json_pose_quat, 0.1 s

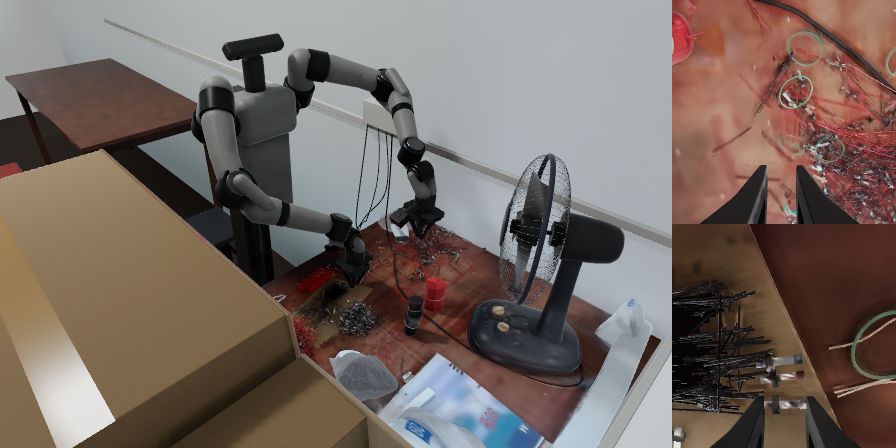R 372 35 22, 1 0 -100, -4 100 0, 18. L 475 197 179, 0 -1 -100, -99 12 0, 13. Camera 1103 -692 942, -61 55 -56, 67 74 0
{"right": {"position": [0.372, 0.035, 0.022], "rotation": [0.003, -0.020, 1.000, -0.002], "gripper": 0.018}, "left": {"position": [0.475, 0.197, 0.179], "rotation": [0.004, 0.664, -0.748, 0.001], "gripper": 0.013}}

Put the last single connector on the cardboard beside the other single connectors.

{"right": {"rotation": [0.003, -0.023, 1.000, -0.002], "gripper": 0.029}, "left": {"position": [0.474, 0.197, 0.179], "rotation": [0.004, 0.664, -0.748, 0.000]}}
